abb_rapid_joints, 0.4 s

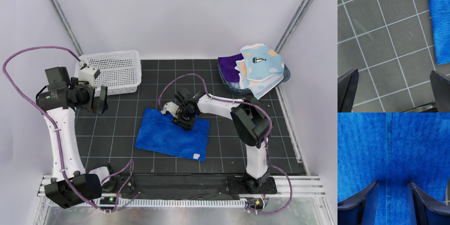R joints 42 114 76 -37 -10 -33, 286 -35 25, 7 31 -95, 97 -23 -1, 36. L joints 18 65 79 -67 24 29, 256 333 282, 64 -22 -73, -33 -95 0, 86. Camera -176 37 949, 50 2 -86, 1 -100 -1
T_ROB_R: MoveAbsJ [41.6,114.3,76.0,-36.5,-10.2,-33.3], vmax, fine, tool0;
T_ROB_R: g_MoveTo 36.1;
T_ROB_L: MoveAbsJ [18.0,64.9,79.0,-67.0,23.7,29.0], vmax, fine, tool0;
T_ROB_L: g_MoveTo 85.5;

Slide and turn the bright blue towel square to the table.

T_ROB_R: MoveAbsJ [41.6,114.3,76.0,-36.5,-9.8,-33.3], vmax, fine, tool0;
T_ROB_R: g_MoveTo 0.0;
T_ROB_L: g_MoveTo 86.0;
